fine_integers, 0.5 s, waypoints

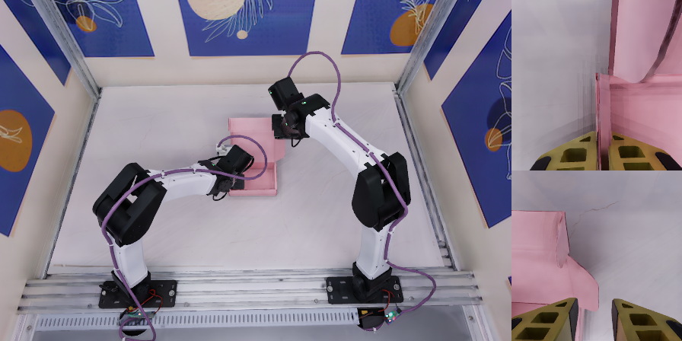R 423 -110 162, 47 4 -88, 2 -100 -3, 25. L 349 67 28, 54 -3 -84, -2 -100 2, 6. Camera -179 -11 955, 51 -1 -86, -2 -100 0
42346,-11032,16199,-30131,-150,-7506,2528,34882,6663,2806,29890,-158,8843,614

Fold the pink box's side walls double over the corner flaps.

41401,-12616,14885,-25931,-3125,-6845,3282,34883,6662,2807,29897,-187,8837,0
